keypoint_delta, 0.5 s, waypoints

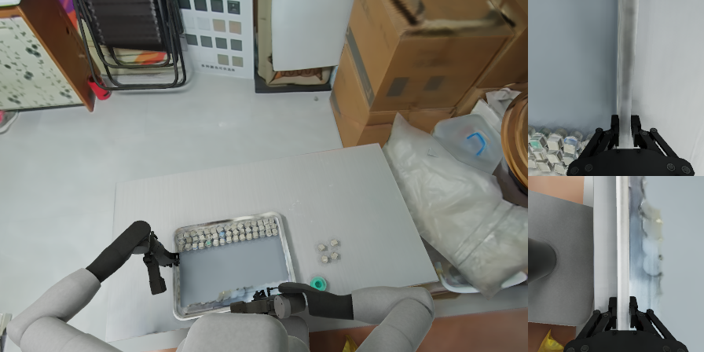R -34 1172 154, -42 90 12, -17 -21 96, 14. L -338 1179 295, 17 98 -5, -97 16 -18, 14. Camera 1221, 0 87 50, 100 0 0

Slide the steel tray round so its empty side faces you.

R498490495502504473494495519 L500491500479503496524495504
